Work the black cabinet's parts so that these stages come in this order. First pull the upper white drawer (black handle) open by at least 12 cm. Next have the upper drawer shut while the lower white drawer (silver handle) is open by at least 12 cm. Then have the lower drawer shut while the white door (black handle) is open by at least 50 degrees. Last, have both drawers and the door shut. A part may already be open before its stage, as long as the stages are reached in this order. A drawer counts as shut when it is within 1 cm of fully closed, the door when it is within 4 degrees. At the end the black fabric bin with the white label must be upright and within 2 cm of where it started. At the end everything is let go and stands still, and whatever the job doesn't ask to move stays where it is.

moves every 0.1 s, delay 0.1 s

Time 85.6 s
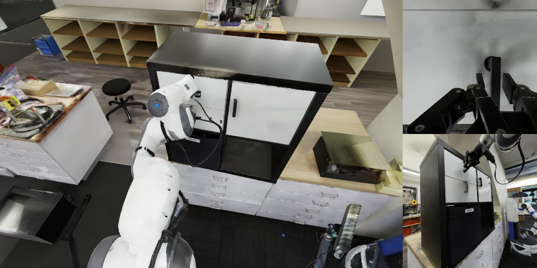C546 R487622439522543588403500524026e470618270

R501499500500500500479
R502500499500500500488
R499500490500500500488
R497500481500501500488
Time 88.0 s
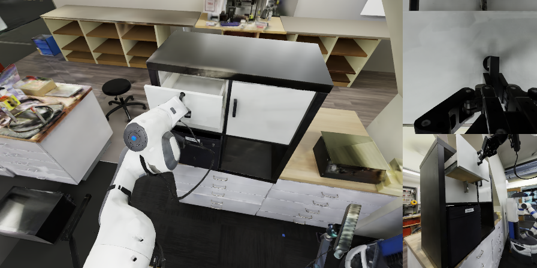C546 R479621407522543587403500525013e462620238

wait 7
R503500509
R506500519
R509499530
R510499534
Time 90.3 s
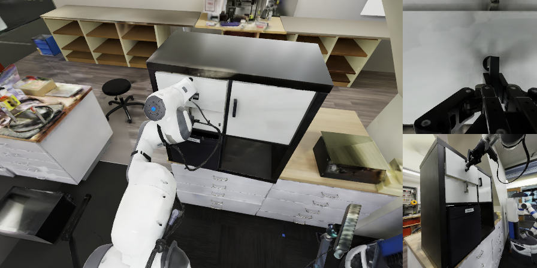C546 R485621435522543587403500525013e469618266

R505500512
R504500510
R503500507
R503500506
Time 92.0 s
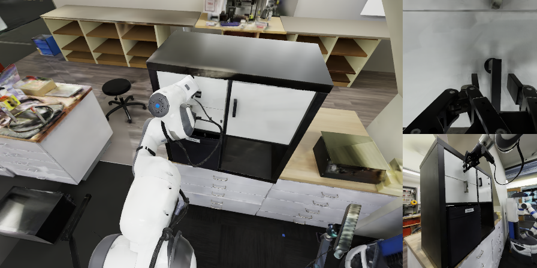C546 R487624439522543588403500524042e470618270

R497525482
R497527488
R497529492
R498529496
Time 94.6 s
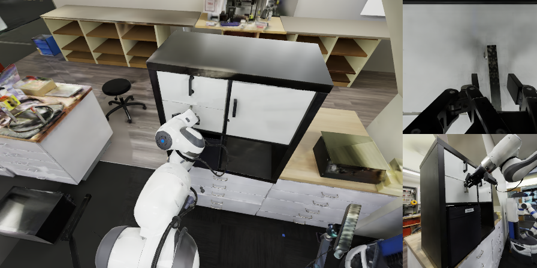C546 R485659439522543588403500524041e472619274

R500500503500500500461
R501500503500500500470
R500501502500500500479
R501500500500500500486
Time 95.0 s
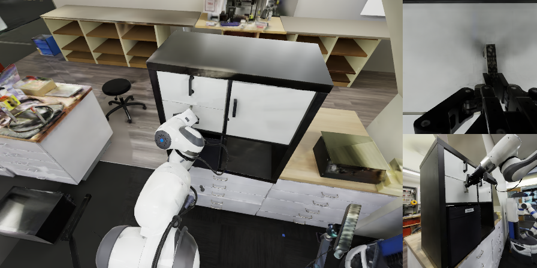C546 R485659439522543588403500525014e472619274

R499500491500500500486
R496500482500500500486
R494501472
R493501469
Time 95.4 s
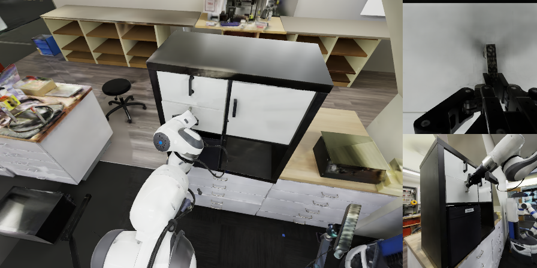C546 R484659435523543588403500525013e470618271

R493500470
R493500471
R493500471
R493500471
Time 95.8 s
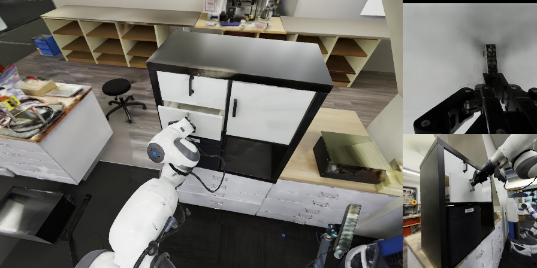C546 R481659423523543588403500525013e463618260

R496500482
R496500485
R496500486
R495501482
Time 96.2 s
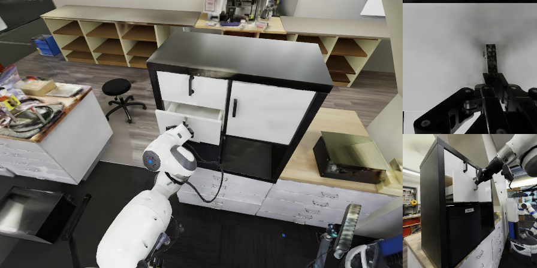C546 R480659416523543588403500525013e460618252

R496500486
R498500490
R498500492
R497500490
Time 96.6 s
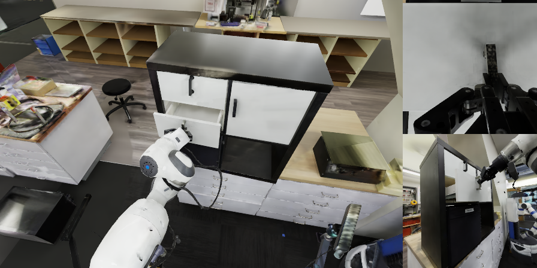C546 R479659411523543588403500525013e459619247

R497500490
R498500492
R498500492
R498500493
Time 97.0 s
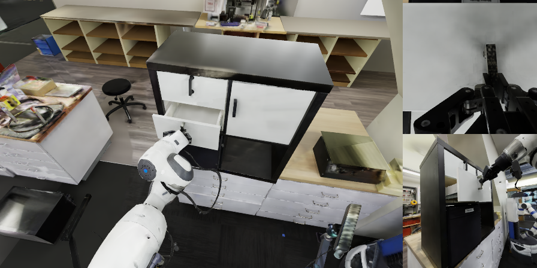C546 R478659408523543588403500525013e459619244

R499500495
R499500498
hold
hold
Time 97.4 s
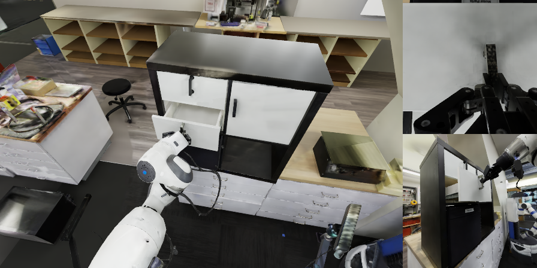C546 R478659407523543588403500525013e459619244

R502500509
R505500519
R507500530
R508500533
R508500531
R507500529
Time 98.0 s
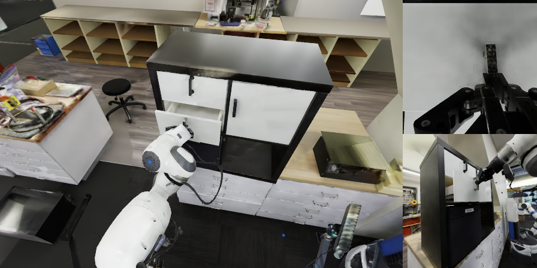C546 R480659418523543587403500525013e461618254

R508500530
R508500530
R505500519
R504501516
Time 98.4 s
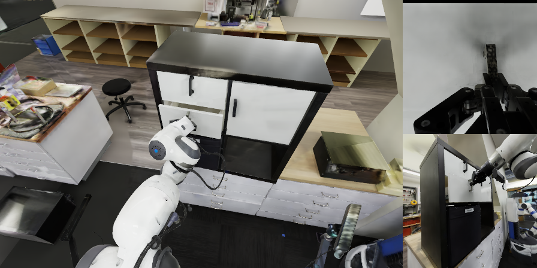C546 R483659429522543588403500525013e465618264

R504501515
R505501519
R504501514
R503501509
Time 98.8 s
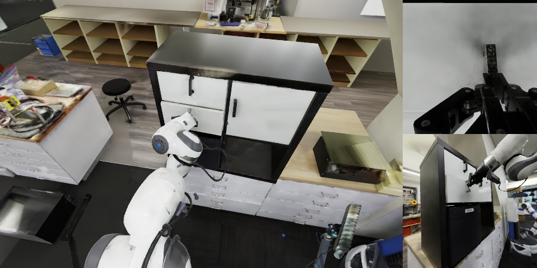C546 R484659434523543588403500525013e469618270

R503501508
R503501510
R503501510
R503501509
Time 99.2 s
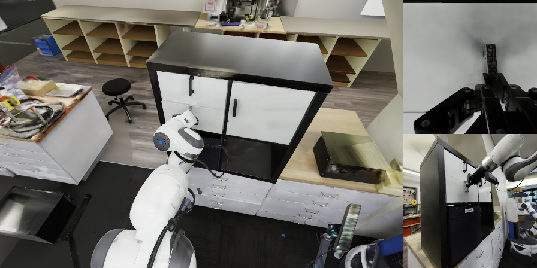C546 R485659437523543588403500525013e471619273

R502501506
R502501506
R502501505
R502501505500500500529
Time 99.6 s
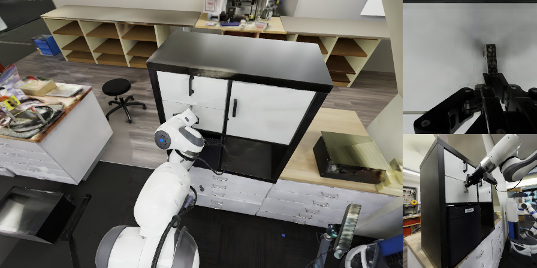C546 R485659439523543588403500525013e472619274

R502501505500500501529
R502501505500500501528
R501500502500500500520
R500499500500500500511
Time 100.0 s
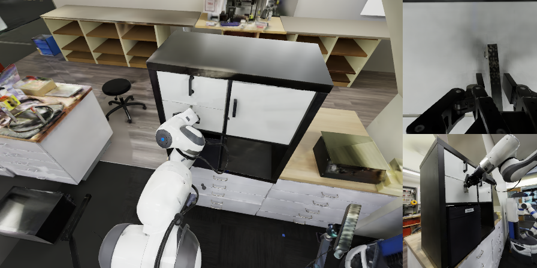C546 R486660440522543587403500525035e473619276

hold
hold
hold
hold
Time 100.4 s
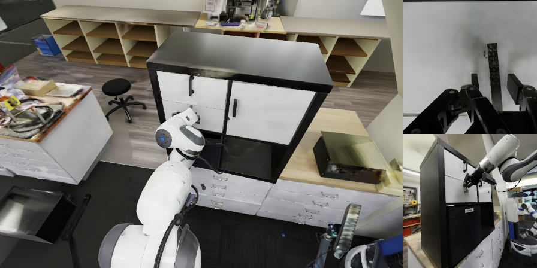C546 R486659440523543587403500525042e473619275

R500500488
R500500477
R506497468
R510495469500502500500
R518493476500503500500
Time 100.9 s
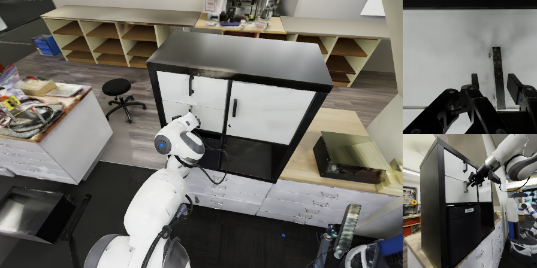C546 R487658431523543587403500526042e468618268

R521491482500503500500
R526489488500504500500
R527489491500504500500
R526488492500504500500
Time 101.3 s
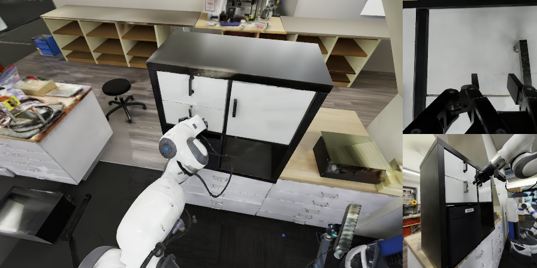C546 R497654425528542586405500531042e466617261

R527487492500504501500
R527488493499504501500
R527487493499504500500
R527487493500504500500
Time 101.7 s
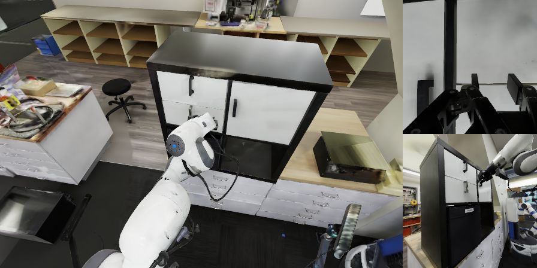C546 R509649422533543584407500537042e467617259

R526488492500505500500
R527488492500505500500
R527487493500504500500
R528488496500504500500
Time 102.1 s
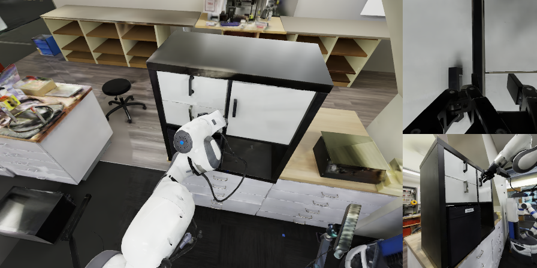C546 R521644418539543581410500544042e469617258

R527490498499504500500
R515493501
R513495506
R512498510500501501500
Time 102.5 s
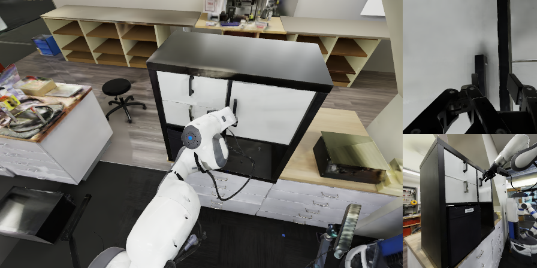C546 R530640417543543579412500548042e470617259

R516497511
R511497509
R507498506
R505499507
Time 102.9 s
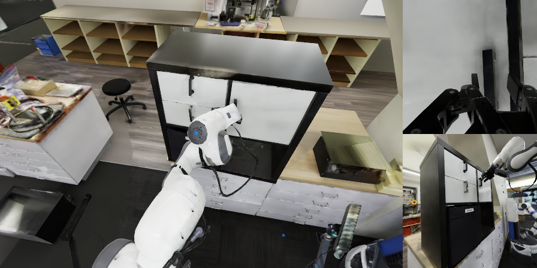C546 R535639421544543579413500549042e473617263

R504500509
R505500508
R505500507
R504500507
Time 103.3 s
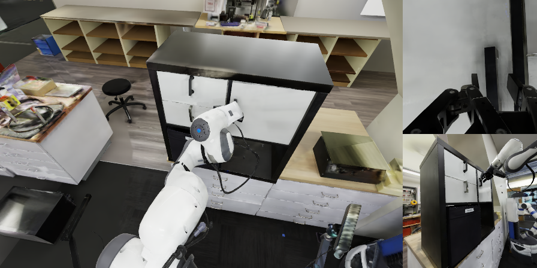C546 R537639423544543579413500549042e474618266

R503499506
R502500503
hold
hold
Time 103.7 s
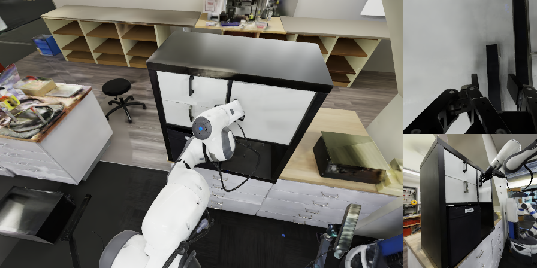C546 R538638425544543579413500549042e475618267

hold
R500500503500501500460
R501500505500501499460
R502499505501500499461
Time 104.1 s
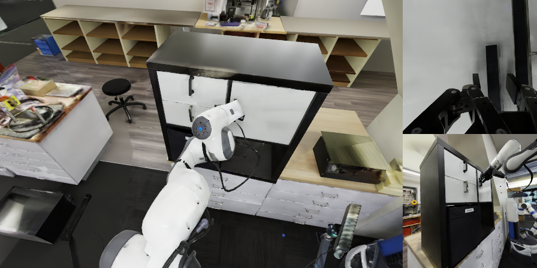C546 R538638425544543579413500549034e475618267

R503500503501500500470
R501500500500500500479
R501500498500500500481
R500500488500500500481
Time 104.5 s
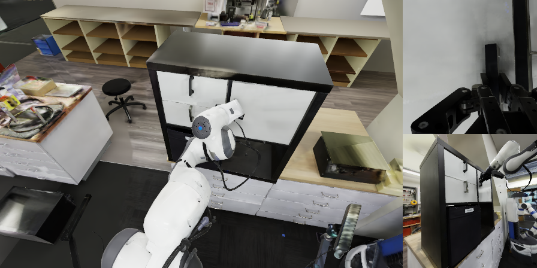C546 R538638426544543579413500549020e475618268

R498500477500501500481
R498500467
R499500465
R501500466
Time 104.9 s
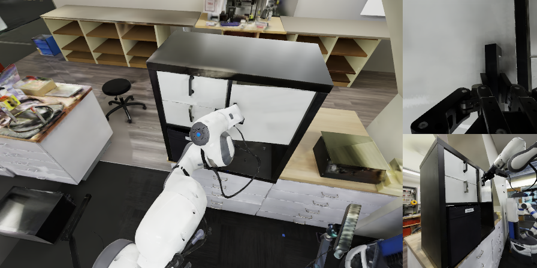C546 R537638417545543579413501549020e472617261

R502500466
R503500466
R505500466
R506500467
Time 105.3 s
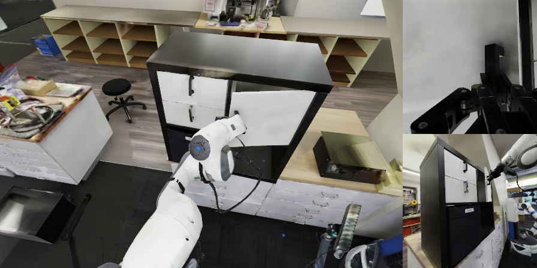C546 R538638404545543579413501549021e469618249

R508500467
R509500468
R511499468
R512499469
